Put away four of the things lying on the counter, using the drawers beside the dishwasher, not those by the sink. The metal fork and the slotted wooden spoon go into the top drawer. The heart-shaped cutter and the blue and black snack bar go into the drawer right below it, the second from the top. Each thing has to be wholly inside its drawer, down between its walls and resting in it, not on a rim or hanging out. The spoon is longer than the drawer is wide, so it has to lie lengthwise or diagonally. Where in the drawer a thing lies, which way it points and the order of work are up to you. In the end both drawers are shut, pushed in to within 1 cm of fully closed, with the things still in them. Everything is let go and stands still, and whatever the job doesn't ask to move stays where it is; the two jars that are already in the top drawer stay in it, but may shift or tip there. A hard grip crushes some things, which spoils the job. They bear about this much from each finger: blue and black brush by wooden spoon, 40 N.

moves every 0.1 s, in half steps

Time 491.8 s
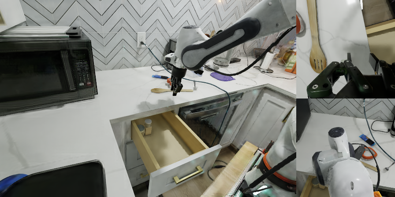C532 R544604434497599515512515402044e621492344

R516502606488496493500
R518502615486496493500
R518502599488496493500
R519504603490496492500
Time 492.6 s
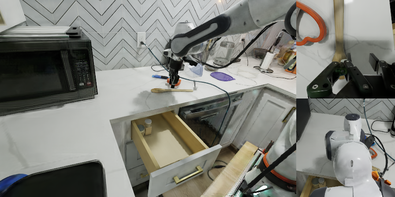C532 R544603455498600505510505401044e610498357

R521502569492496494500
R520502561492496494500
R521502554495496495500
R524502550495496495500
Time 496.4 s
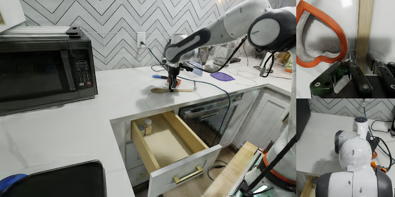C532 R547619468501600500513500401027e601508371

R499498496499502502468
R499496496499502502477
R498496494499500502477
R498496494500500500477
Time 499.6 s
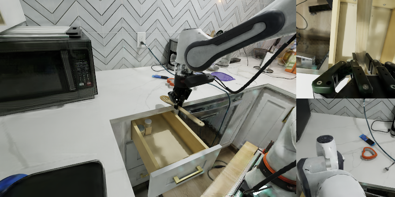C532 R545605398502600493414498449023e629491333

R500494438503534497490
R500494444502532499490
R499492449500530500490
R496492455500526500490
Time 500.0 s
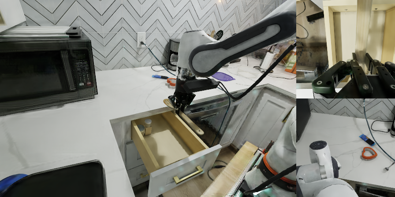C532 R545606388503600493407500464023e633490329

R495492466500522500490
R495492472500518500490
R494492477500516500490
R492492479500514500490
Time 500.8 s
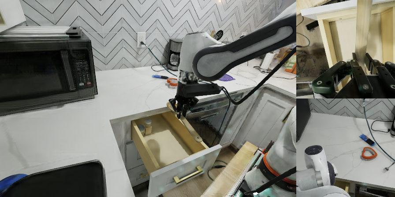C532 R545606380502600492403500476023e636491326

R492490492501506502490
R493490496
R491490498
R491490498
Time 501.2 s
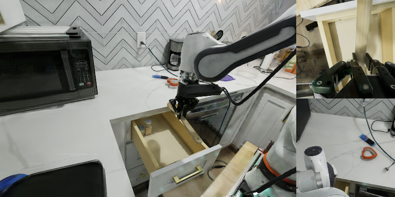C532 R545606380502600492403500477023e637491325

R491490498
R492490500
R494492502
R495494503
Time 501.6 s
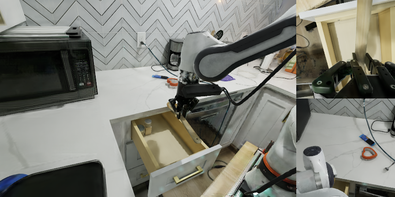C532 R545606379501600493403500478023e637491325

R497496505
R499498502
hold
hold
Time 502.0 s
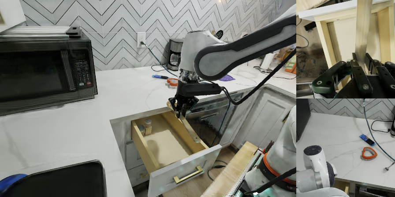C532 R544605380500600493402499478023e637491325

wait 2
R501532502493500496490
R501562504486500493490
R499564504484500494490
R493578506480498495490
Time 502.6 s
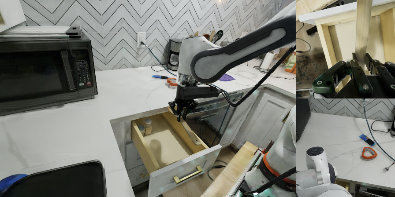C532 R546611379504599487402501480023e633491329

R488586509479496497490
R487588512479496499490
R485594523481496499490
R484596531484496500490
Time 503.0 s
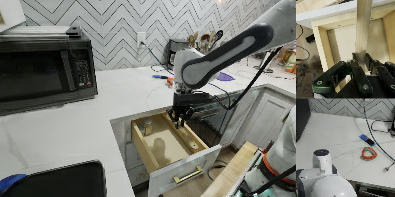C532 R546623380506597477402502480023e623491337

R483590536486496502490
R480586549490496503490
R478582564495496503490
R479572568
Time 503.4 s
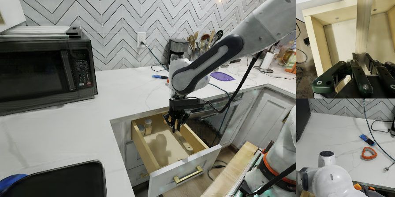C532 R544634385507596472402502480023e612495346

R478578566510496506490
R479584561521496509490
R486574547523496508490
R494580533531494508490
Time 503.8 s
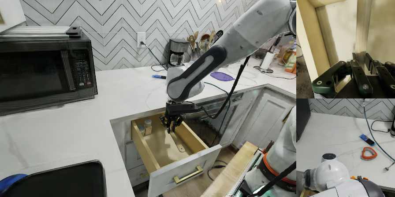C532 R540645394504598480402500481023e604499352

R501588520539492508490
R506568507533494506490
R507568496526496503490
R506568500519496503490
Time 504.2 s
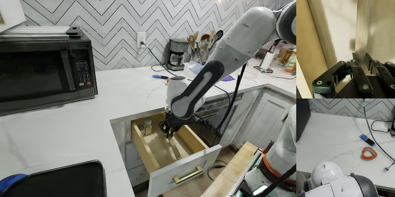C532 R540656395501600494402500479023e598502354

R508562506516498504490
R507556504511498503490
R507542504507496502490
R505528503504496501490
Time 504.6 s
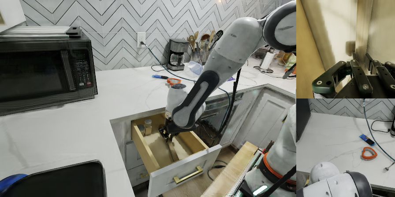C532 R540664396501600498402500480023e593505356

R503516503504496501490
R501506504504496501490
R499504504504496501521
R499502504504496501521
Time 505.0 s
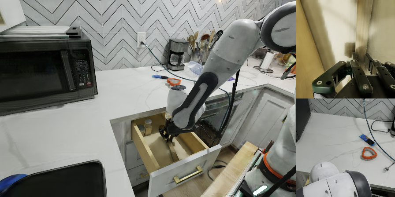C532 R541665396501600498402500480027e592506357

R499502504504496501521
R501504502504496501513
R501472502
R502440499
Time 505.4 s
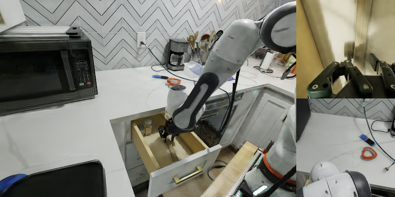C532 R540665396501600500402501478044e593505356

R504394499
R508358498500502500500
R513330494
R521318492498504501500
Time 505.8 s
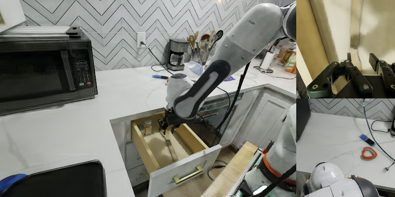C532 R538648399500600501402500479044e603499350

R526318489
R528322488498504501500
R532328496498504499500
R533332508499506498500
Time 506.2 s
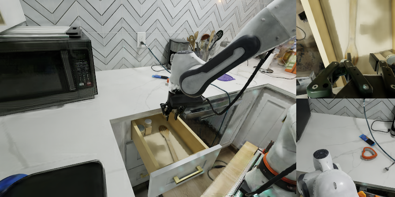C532 R539623399500600500402500481044e620492340

R548352541499508498500
R560374569499512498500
R568418583498512499500
R566452586498510499500
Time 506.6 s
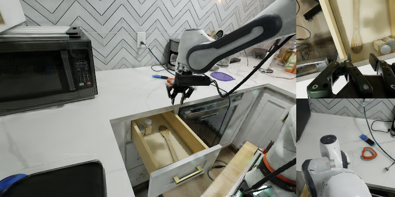C532 R546605409499600501401499489044e629491336

R561478581498506499500
R544490557
R540496556497500497500
R541498561497502495500
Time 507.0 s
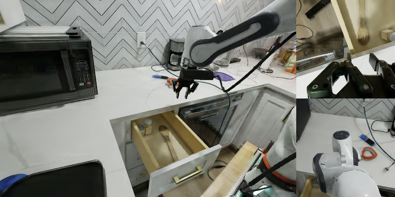C532 R553603420498600502400499494044e630491337

R547500574495502495500
R539500562
R538500566495502497500
R539500568496502499500
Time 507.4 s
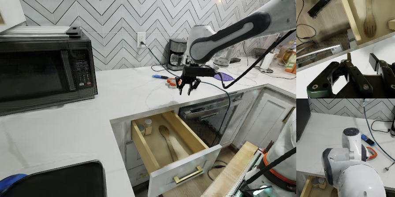C532 R560604430500600502400500499044e627491341

R543500575496504499500
R534500559
R533500562494502500500
R532500564494502500500
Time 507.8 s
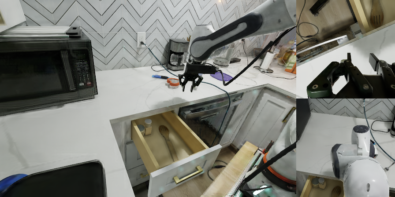C532 R566604441501600503400501503044e625492345

R536500573494502502500
R528500559492500502500
R529502561492502502500
R527500563493504504500
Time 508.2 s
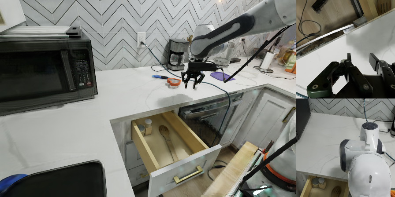C532 R573604452502600504400502507044e622493350

R532500572493504504500
R523500556491502505500
R524502560491502505500
R526502566491502505500
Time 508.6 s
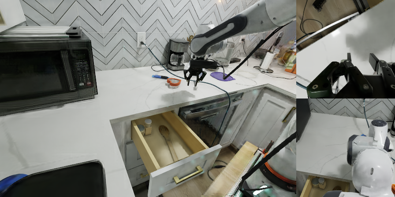C532 R578604462503600503401502512044e619495355

R530502575493504506500
R522502560493502506500
R523502562493502506500
R524502566491502506500
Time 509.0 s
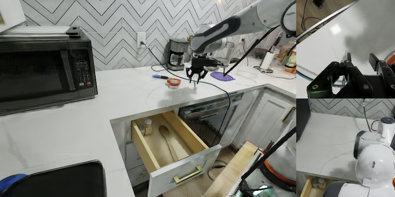C532 R584604471503600503401502516044e617498360

R528502575491504506500
R520502561493502506500
R521504565493502506500
R517504562493502506500
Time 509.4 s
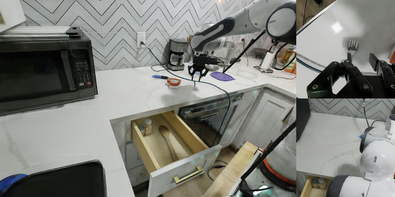C532 R590605482503600503402503521044e614502368

R516502560494502508500
R515502556494500508500
R509502543494498508500
R505500534492498508500
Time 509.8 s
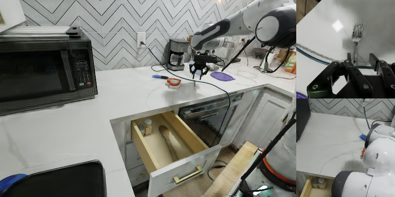C532 R595605490504600503403503524044e613506374

R499500527492498508500
R498500523494496508500
R497500519494496508500
R496500518494496510500
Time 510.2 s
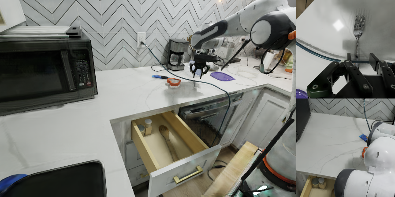C532 R597605494504600502403503526044e612508377

R496500516494496510500
R496500516494496510500
R494500510494496510500
R491500505494494510500
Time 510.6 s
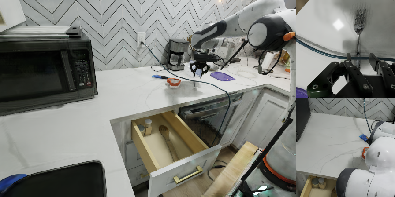C532 R598605496504600502404503527044e612509379

R490500501494494510500
R487498497494494510500
R486498495494494510500
R486498495494494510500
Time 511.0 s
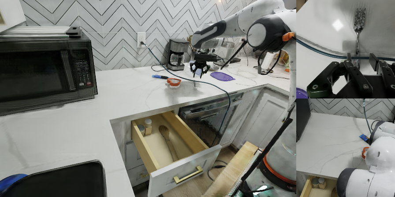C532 R597605497503600502403502526044e612510379

R491498496496494507500
R494500500497496505500
R496502499
R496502499
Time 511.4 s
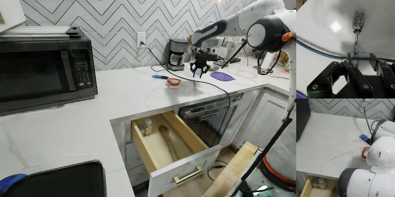C532 R597605497500600500403500524044e612510380

hold
hold
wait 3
R500526494
R500552485500498500500
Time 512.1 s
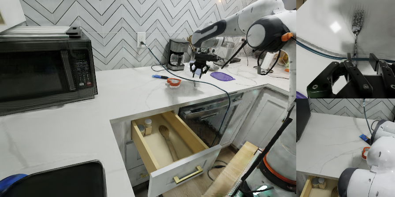C532 R596606496500600500403500524044e612510380

R500568484
R500576485
R500564492
R501548496
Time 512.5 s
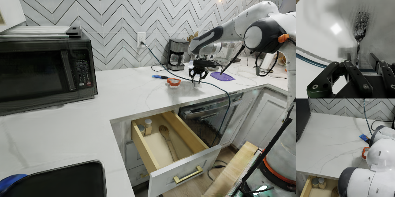C532 R596616494501600498403501523044e611512382

R501532498
R501522498
R499516498
R499514498
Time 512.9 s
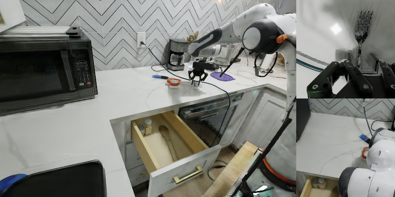C532 R596619494500600498403501523044e611513382

R499512498
R500510500
R500508500
R500506500
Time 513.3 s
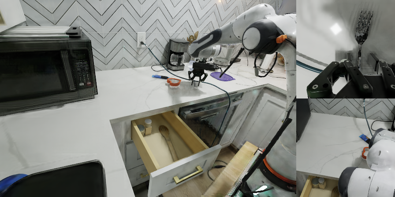C532 R596620494500600498403501523044e611513383

R500506500
R500506500
R501504498
R501502496
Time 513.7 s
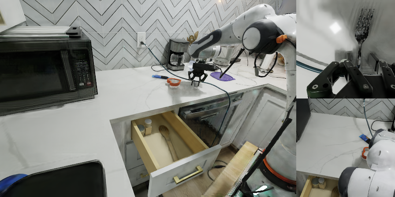C532 R596620495500600500403500523044e611513383

R500502494500498500460
R500502494500498500460
R502502493500498500460
R506504492499500498469
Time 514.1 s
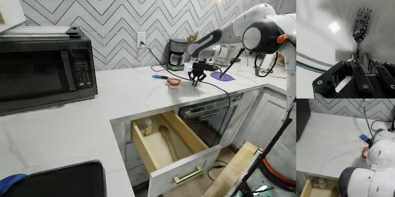C532 R595620495499600500403499522021e611513382

R508504492498500499479
R508504490498500499488
R505496480498500499491
R502488470498500499491
